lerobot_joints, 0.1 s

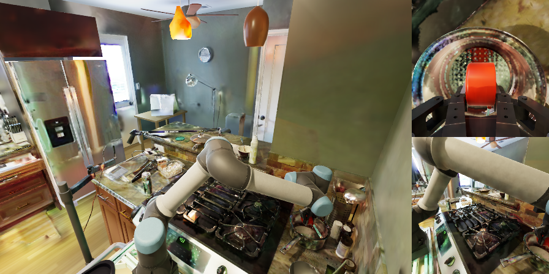R joints -232 -48 70 -111 -90 -102, 568 -500 308, -1 1 -100, 77 -64 -1, 28. Camera -321 -493 1070, 75 53 -39, 57 -82 0
{"j1.pos": -231.5, "j2.pos": -48.1, "j3.pos": 69.8, "j4.pos": -111.2, "j5.pos": -90.1, "j6.pos": -101.6, "grip.pos": 33}

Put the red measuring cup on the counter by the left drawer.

{"j1.pos": -231.6, "j2.pos": -50.6, "j3.pos": 66.3, "j4.pos": -105.7, "j5.pos": -90.1, "j6.pos": -101.7, "grip.pos": 0}
